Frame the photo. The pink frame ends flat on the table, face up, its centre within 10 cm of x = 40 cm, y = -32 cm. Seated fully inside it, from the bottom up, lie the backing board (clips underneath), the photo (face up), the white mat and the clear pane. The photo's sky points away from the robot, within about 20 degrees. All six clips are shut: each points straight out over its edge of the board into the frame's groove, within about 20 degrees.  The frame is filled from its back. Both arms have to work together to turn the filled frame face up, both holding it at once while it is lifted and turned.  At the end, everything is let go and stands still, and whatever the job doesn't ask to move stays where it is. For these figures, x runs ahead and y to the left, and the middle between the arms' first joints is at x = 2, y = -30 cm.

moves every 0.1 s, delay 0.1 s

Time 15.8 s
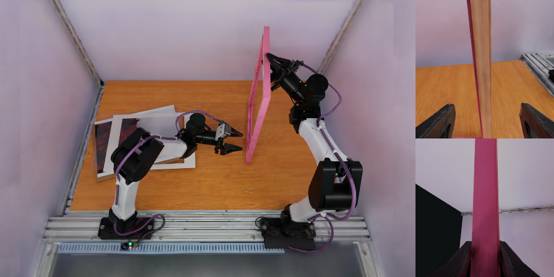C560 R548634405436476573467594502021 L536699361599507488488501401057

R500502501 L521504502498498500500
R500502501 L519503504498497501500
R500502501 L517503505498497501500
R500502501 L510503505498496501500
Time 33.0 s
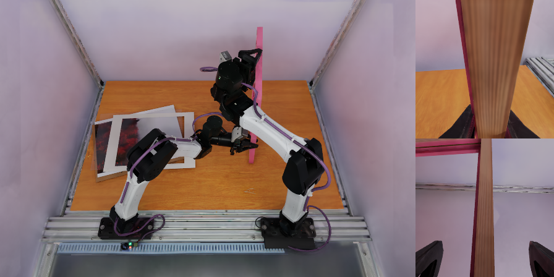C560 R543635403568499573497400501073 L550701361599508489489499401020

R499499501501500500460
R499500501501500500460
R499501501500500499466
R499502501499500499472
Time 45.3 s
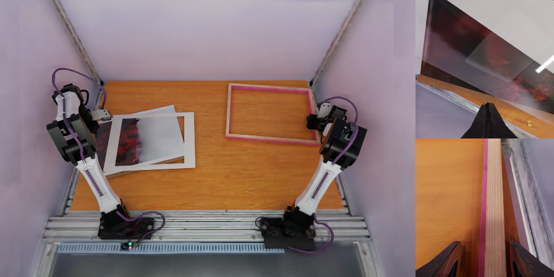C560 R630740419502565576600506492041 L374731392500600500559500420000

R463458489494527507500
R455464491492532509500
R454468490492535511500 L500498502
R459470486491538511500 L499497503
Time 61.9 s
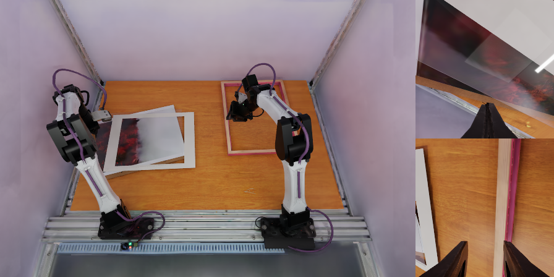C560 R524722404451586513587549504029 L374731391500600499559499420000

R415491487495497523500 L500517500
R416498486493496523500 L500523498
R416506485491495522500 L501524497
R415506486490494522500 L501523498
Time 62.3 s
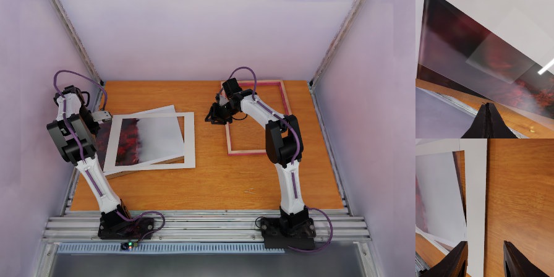C560 R499721399435576507576565505029 L373734392500600500559501420000

R423509487492493520500 L501522498
R431514489493493519500 L501523497
R455517493495496514500 L502524496497500498500
R473518498498498510500 L502524496497500498500
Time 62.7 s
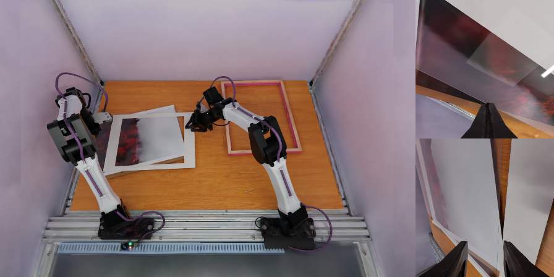C560 R478728394425566495566575502029 L373736392499600502559502420000

R487508502500499507500 L503522496497500498500
R493500503502499506500 L503522495496500498500
R495498501501499505500 L504522494496500498500
R496500500500499504500 L504521493496500498500
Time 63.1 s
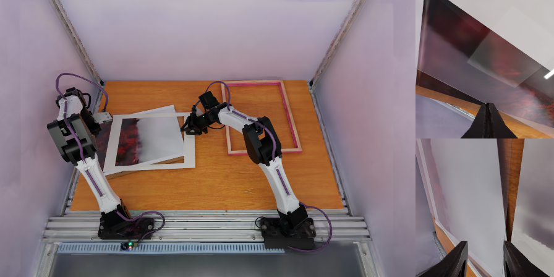C560 R474731394422562494562578502029 L373736393498600503559503420000

R497501499 L503521493496500497500
R497502499 L503520493495500497500
R498503499 L503518495496500498500
R499504498 L503515496497500498500
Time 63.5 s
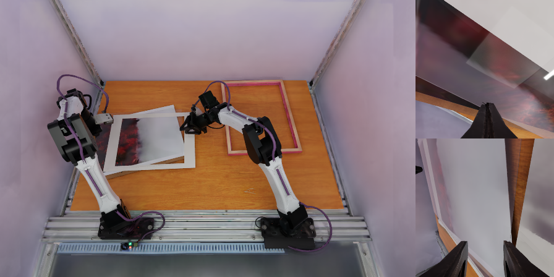C560 R473730394420560494560580503029 L373739392499600501559502420000

R501505498 L502508497
R501504498 L501504497
R501502499 L502504498
L502504498
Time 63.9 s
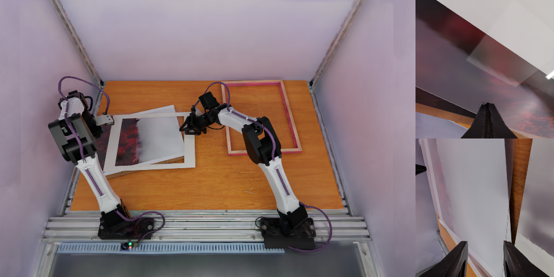C560 R472731394420559493559580502029 L373741392500600500559500420000

L502504498
L502504498
L502503498
L502503498
L502503498
L502503498
L502503498
R500503502501501493500 L502503498
R499506504502502487500 L502503498
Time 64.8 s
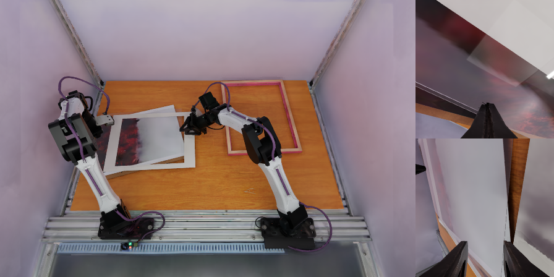C560 R473731394420559493559580502029 L373741392500600500559500420000

R498508506504502481500 L501503498
R497509508506502478500 L501503497
R498508502505501482500 L502503498
R500511498504500485500 L502503498
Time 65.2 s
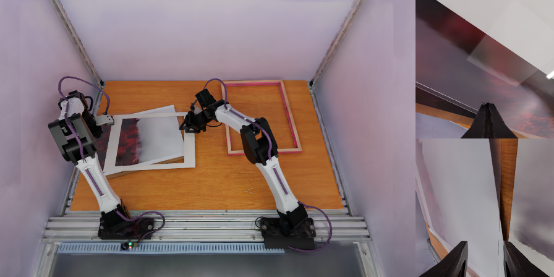C560 R472732397428569496569573501029 L373741392500600500559500420000

R504513497503500488500 L502503498
R503509501503500491500 L502503498
R501507503504499494500 L502503498
R499505504505499496500 L502503498
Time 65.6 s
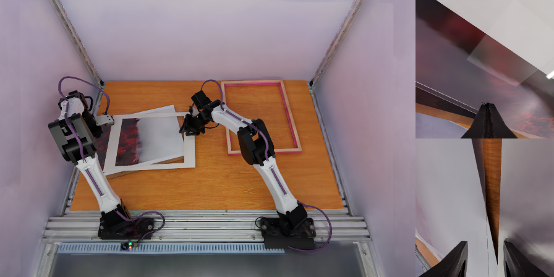C560 R473736395434575495575566500029 L373741392500600500559500420000

R499503504505499497500 L502503498
R499503503504499497500 L502503498
R499503503504499497500 L502503498
R498503503504499497500 L502503498
R498502503504499497500 L502503498
R498502503504499497500 L501503497
R499502504504499497500 L501503497
R499502502503499498500 L502503498
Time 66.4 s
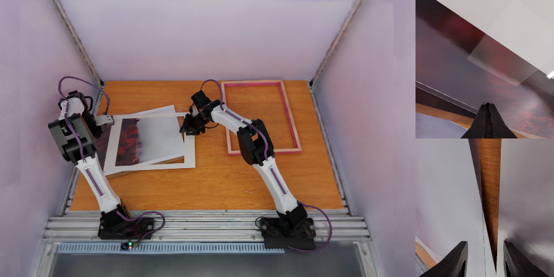C560 R473737396435576497576565501029 L373741392500600500559500420000

L502503498
R501501499 L502503498
R500501498 L502503498
L502503498
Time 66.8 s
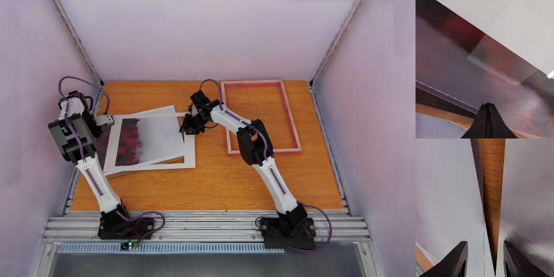C560 R472737397436577498577564503029 L373741392500600500559500420000

L502503498
L502503498
L502503498
L502503498
L502503498
R496499499 L502503498
R492498498 L502503498
R488498498 L502503498
R486498498 L502503497
R489498499 L501503498
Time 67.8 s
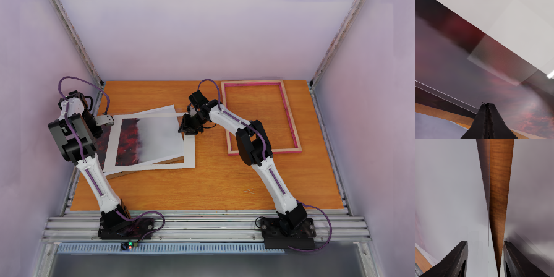C560 R470737396437578498577563505029 L373741392500600500559500420000

R491498500498501505500 L502503498
R492494503498502509500 L502503498
R493492504498503514500 L502503498
R492490503498502518500 L502503498
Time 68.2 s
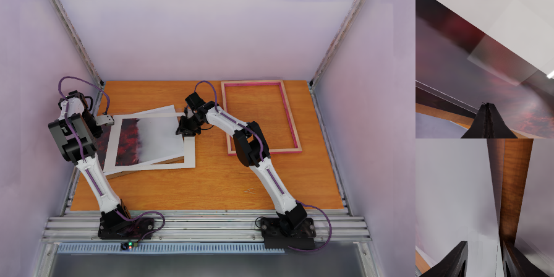C560 R468739395436577497577564505029 L373741392500600500559500420000

R491488503499501521500 L502503498
R490487503499501522500 L502503498
R489487504499501522500 L502503498
R488488504500501523500 L502503498
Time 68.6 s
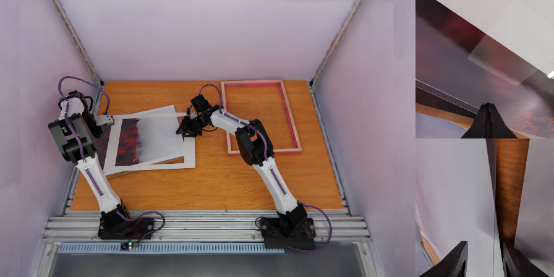C560 R468738395426567496567574502029 L373741392500600500559501420000

R486488504500501523500 L502503498
R486489502500501523500 L502503497
R488490501500501517500 L503504496
R490490499499500512500 L505504496498501498500
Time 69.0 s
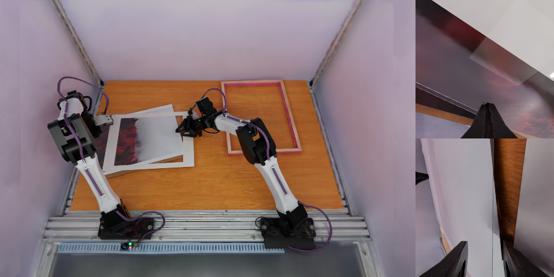C560 R467737396415552497552585501029 L372741392498600501560502420000

R491491497499500507500 L507504495497501497500
R492492497499499506500 L507504495497501497500
R492493496499499505500 L507503495497501497500
R493493496500499505500 L507503495497501497500
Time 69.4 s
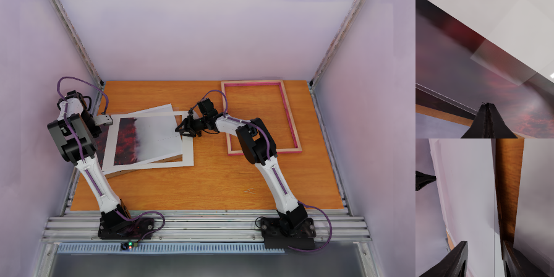C560 R466737397413549498549587500029 L371741392498600502560503420000

R493493496500498505500 L507503495497500497500
R494493496500498504500 L507503495497501497500
R494494496500498503500 L508503495497501497500
R495494496500498503500 L508503495498501497500
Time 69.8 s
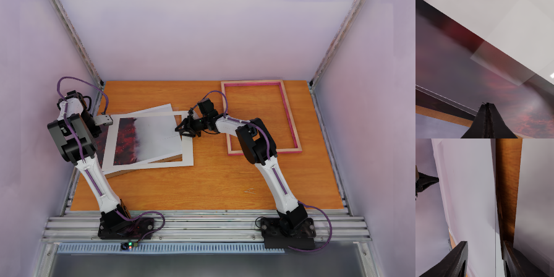C560 R466737397412547499547588499029 L371741392497600502560503420000

R495494496501497503500 L508503495498501497500
R495495496501497502500 L508503495498501497500
R495495496501497502500 L508503495497501497500
R496495496501497502500 L508503495497501497500
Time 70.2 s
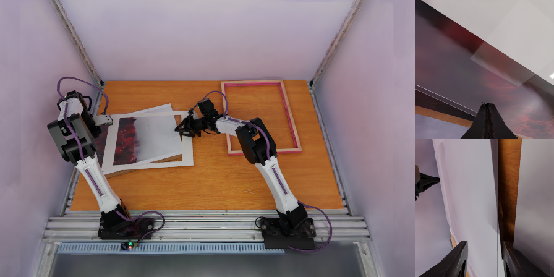C560 R466736397412547499547588499029 L371741392497600502560503420000

R496495496501498502500 L508503495497501497500
R496496497 L508503495497501497500
R496496497 L508503495497501496500
R497497498 L508503495498501496500
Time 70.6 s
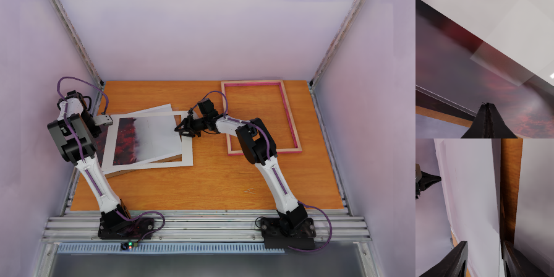C560 R465736397411546498546589499029 L371741392497600502560503420000

R497497498 L509503495497501496500
R498498499 L509503495497501496500
R498498499 L509503495497501496500
L509504495497501496500
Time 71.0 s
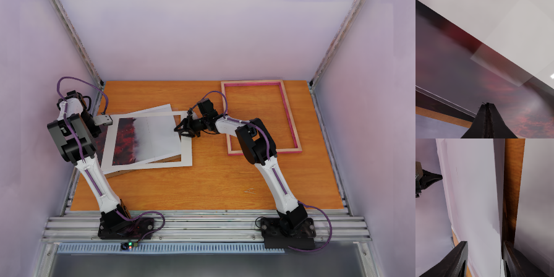C560 R465736396411545497545589500029 L371741392497600502560503420000

L509504495497501496500
R502499502 L509504495497501496500
R503500503 L509504495497501496500
R503500503 L509504495497501496500
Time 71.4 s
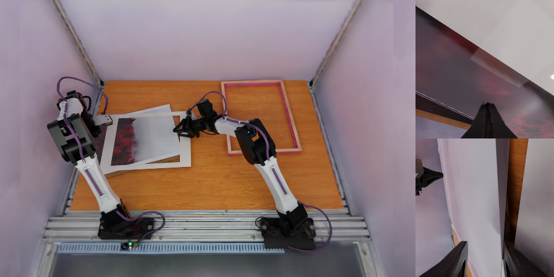C560 R464735396411545497545589501029 L371741392497600502560503420000

R503500503 L509504495497501496500
R503500503 L509504495497501496500
R503500503 L506504496497501496500
R503500503 L504504497497501497500
R503500503 L502504498498501497500
R503500503 L501505499498501497500
R503499502 L501505499498501497500
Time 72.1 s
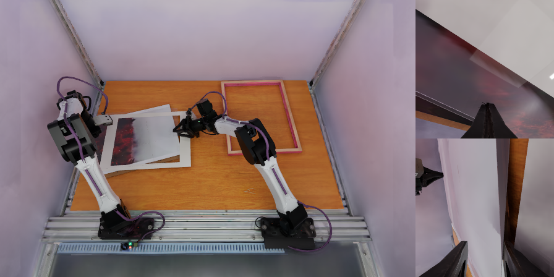C560 R464735396411545497545589501029 L371741392498600501560502420000

R503499502 L501505499498501497500
R503498502 L501505499499501497500
R503497502 L501504499
R503497502 L501504499
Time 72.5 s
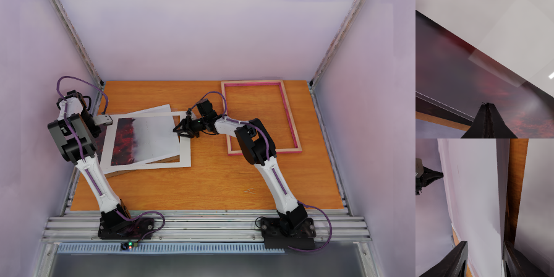C560 R464735396411545497545589501029 L371741392498600500560501420000

R503497502 L501505499
R503497502 L501505499
R503497502 L501504499
R503497502 L501505499
R503497502 L501505498
R503497502 L501504499
R503497502 L501505499
R502498502 L501505499
R502497502 L501504499
R502497502 L501504499
R502498502 L501505499
R501498501 L501505498
R501498501 L501505499
R500498501 L501504499
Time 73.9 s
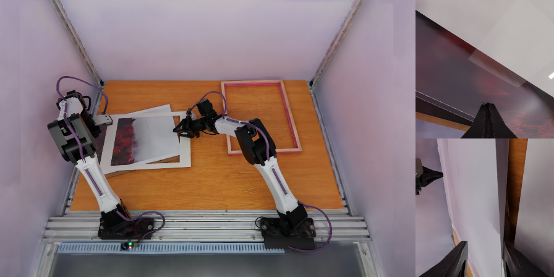C560 R464735395411545496545589500029 L371741392499600501560501420000

L500504499
L500505499
L500504499
R505497503501500498500 L500505499
R509495504501500497500 L500505499
R507496509501500492500 L500505499
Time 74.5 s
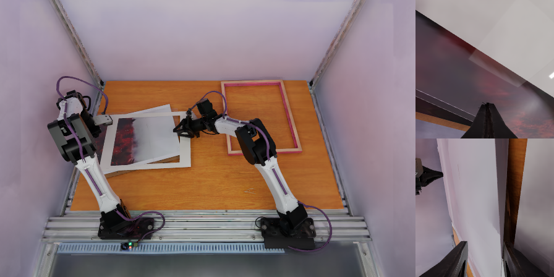C560 R464735395411546496546589499029 L371741392499600501560501420000

R504497515503500487500 L500505499
R501499521504500484500 L499505498
R501506522505500483500 L499505498
R502522515502500484500 L499506498
